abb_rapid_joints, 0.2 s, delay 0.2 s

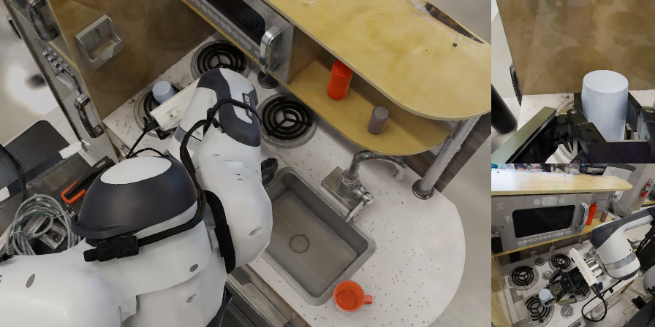R joints -43 76 45 -109 36 151 35, 540 225 101, 6 91 -42, 100 -4 5, 43. Camera 229 -361 1155, 29 32 -90, 74 -67 0
MoveAbsJ [-42.6,76.2,44.8,-109.5,36.2,150.9,35.3], vmax, fine, tool0;
g_MoveTo 43.2;

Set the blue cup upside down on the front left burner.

MoveAbsJ [-42.4,88.1,44.3,-99.1,37.1,141.5,32.5], vmax, fine, tool0;
g_MoveTo 2.9;
